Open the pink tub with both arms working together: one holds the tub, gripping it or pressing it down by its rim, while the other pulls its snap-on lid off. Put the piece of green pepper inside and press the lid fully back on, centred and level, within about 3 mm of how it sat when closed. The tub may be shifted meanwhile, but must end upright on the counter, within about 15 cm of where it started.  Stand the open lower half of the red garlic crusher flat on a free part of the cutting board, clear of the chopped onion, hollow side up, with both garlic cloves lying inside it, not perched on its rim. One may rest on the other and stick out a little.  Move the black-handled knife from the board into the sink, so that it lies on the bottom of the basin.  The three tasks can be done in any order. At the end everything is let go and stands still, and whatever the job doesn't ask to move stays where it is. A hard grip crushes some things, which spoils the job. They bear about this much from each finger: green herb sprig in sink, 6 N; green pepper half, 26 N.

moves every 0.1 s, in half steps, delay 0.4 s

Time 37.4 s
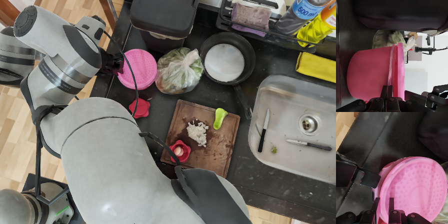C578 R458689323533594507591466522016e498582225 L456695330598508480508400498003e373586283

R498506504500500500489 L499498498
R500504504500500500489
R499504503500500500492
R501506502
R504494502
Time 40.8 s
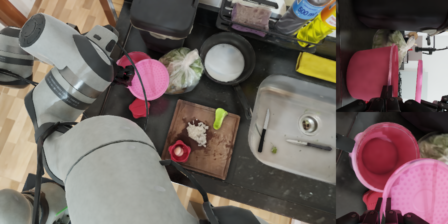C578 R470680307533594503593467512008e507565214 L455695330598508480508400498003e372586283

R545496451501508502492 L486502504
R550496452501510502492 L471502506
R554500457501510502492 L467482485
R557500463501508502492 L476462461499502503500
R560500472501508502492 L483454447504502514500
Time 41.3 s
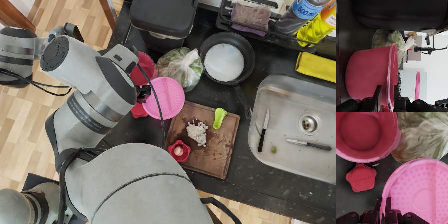C578 R482678293533594501594467504008e515555205 L455695330598508480508400498020e372584282

R561502474502510503492 L485454448508502524500
R565502479501510502492 L499460449509502525500
R565502479503508501492 L512464448508502524500
R562502483503508501492 L535480455508502524500
R564502482501510502492 L550488462509502525500
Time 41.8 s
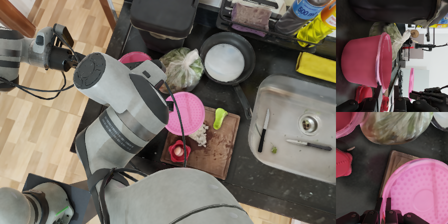C578 R497678284532595498595468495008e525549198 L448686322596517479516401496020e374574274

R566504481501510502492 L561498469509504525500
R564502482501508502492 L561502474509502525500
R563502480501508502492 L561504477508502524500
R564502482501510502492 L558506476508502524500
R565502483501510502492 L561504477508502524500
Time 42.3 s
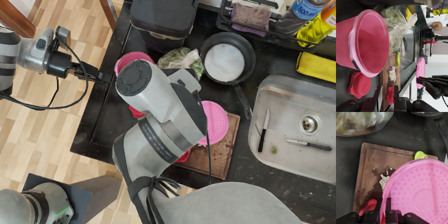C578 R515679279531595495594469486008e535546193 L457681312590539478537408488020e387556259

R564502482503508501492 L559504478509502525500
R564502482503508501492 L558504476509502525500
R563502480501510502492 L559502478509502525500
R564502482501508502492 L559504478508502524518
R565500483 L557504479508502524518
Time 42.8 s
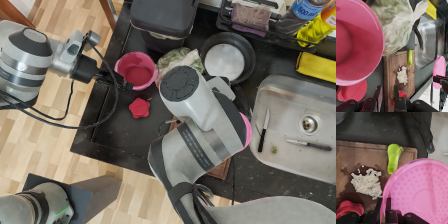C578 R532679274530595492593469478008e543544188 L473682306578558479555419480020e400550249

R566502481 L556504480508502524515
R566502481 L556502480509502525505
R565502483 L557502479509502525500
R564502482 L557504479509502525500
R564502482 L557504481509504525500
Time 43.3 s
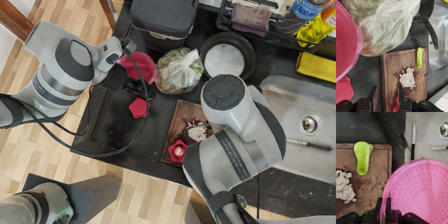C578 R549680268529595491591470473008e550543182 L489682300564575482570434474038e409547241

R564502482 L557506481508504524500
R565502483 L558504483508502524500
R567502482 L557504481509502525500
R567502482 L558504483509502525500
R564502482 L558504483509502525500
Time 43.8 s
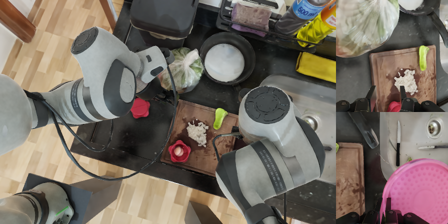C578 R566680263528595491592470473008e555543176 L505683293545588486582453467038e415548241

R564502482 L556506484507504526500
R564502482 L559506485509504525500
R567502482 L559508485509502525500
R565502483 L557514486509502525500
R559502485 L550518490508502524500
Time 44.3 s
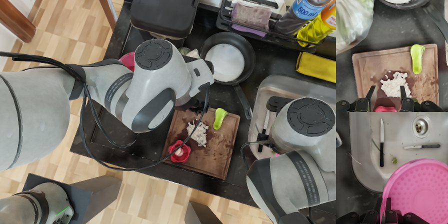C578 R584681258528595491592470473008e558544171 L520684287525597491589474462038e423552245

R549502488 L542520495507502519500
R540502492 L530520495507502515500
R524500497 L518510498505500509500
R521500499 L513508499
R522500498 L512508500
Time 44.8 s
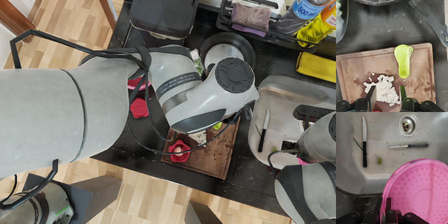C578 R599681253528596491592471473008e560544169 L534688283504600497591495459038e435559249

R526502496 L515512498
R520502497 L517510497
R513500499 L512508500
R516500499 L510508501
R518500498 L511508498
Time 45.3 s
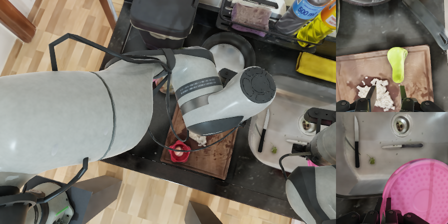C578 R605681251528596491592471473008e560544170 L539691281501600499591499459038e441563250

R518502498 L511508498501502502500
R510500501 L507504500
R504500502
hold
hold
